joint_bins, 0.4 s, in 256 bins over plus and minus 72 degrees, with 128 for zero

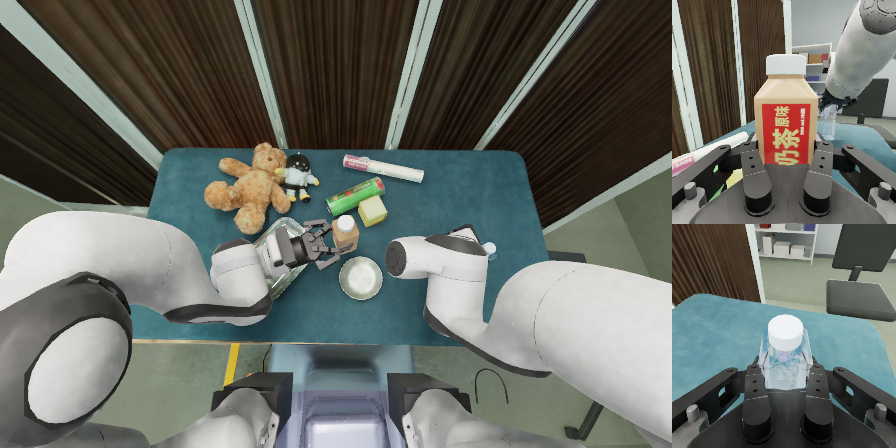R joints 4 0 2 -155 -79 125 103, 402 -365 150, 19 -80 -57, -97 -24 0, 36. L joints 22 20 -26 -149 -110 103 126, 442 -7 183, 34 -94 0, -94 -34 0, 50. Camera 198 3 858, 38 1 -92, 0 -100 -1

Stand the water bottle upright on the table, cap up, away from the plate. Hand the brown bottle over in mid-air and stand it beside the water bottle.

128 131 128 129 126 128 131 1 128 128 128 128 128 128 128 32
